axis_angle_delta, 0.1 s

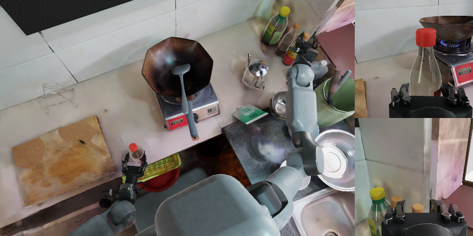R 519 -911 277, 61 -74 -28, -77 -64 -1, 57. L 394 47 165, 80 -47 -37, -51 -86 0, 64. Camera 93 -4 1312, 30 -15 -94, -45 -90 0

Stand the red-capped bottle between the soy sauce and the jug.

right position: -0.2 0.4 0.9; rotation: -0.68 -0.50 0.54 0.9; gripper: 5.9
left position: 0.0 0.0 0.0; rotation: 0.45 0.87 -0.20 0.1; gripper: 2.3
